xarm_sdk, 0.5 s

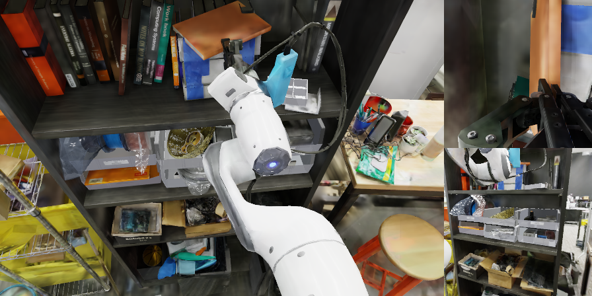R 605 74 683, 93 35 9, 8 4 -100, 5. Camera -16 3 1053, 63 8 -77, 13 -99 1
arm.set_servo_cartesian([605.0, 73.5, 683.1, -84.6, 0.6, -69.4])
arm.set_gripper_position(51)

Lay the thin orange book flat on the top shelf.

arm.set_servo_cartesian([599.3, 69.8, 702.8, -84.7, 0.4, -69.2])
arm.set_gripper_position(0)
